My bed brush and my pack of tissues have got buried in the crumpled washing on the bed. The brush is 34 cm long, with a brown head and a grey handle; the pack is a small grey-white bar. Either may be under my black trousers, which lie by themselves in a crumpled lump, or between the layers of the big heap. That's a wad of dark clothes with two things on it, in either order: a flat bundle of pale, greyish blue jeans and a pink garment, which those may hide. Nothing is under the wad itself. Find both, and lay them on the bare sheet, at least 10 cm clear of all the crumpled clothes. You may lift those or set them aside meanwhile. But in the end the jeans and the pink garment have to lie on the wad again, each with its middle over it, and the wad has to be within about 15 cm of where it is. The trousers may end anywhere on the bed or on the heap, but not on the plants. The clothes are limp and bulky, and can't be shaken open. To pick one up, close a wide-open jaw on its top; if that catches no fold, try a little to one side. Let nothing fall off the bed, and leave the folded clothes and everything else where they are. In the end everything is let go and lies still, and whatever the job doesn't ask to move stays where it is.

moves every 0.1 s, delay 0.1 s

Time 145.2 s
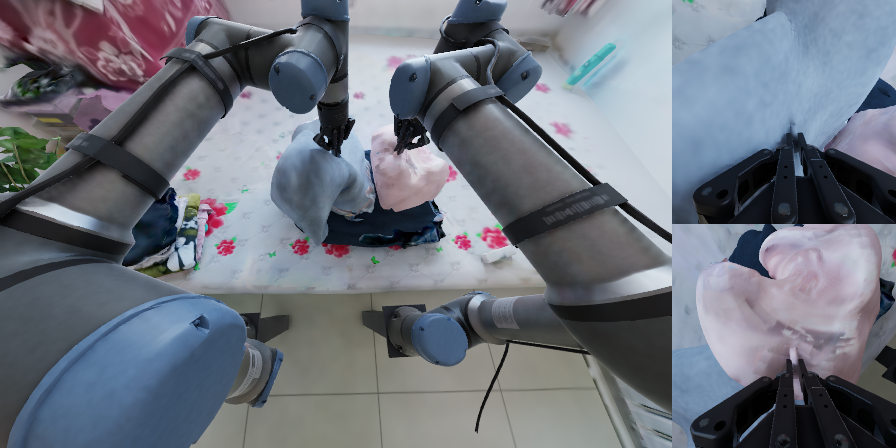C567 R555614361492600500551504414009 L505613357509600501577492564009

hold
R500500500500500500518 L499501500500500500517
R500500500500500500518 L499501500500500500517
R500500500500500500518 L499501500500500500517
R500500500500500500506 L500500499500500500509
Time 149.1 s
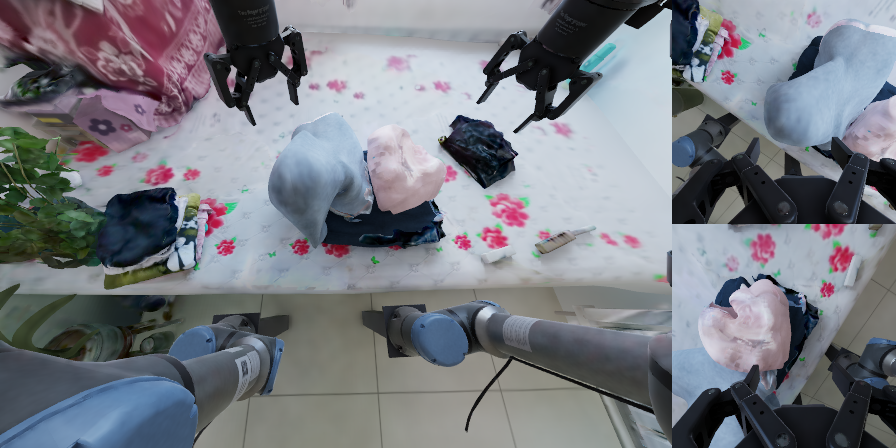C567 R584566336500600500551500414088 L474565333500600500577500564087

done
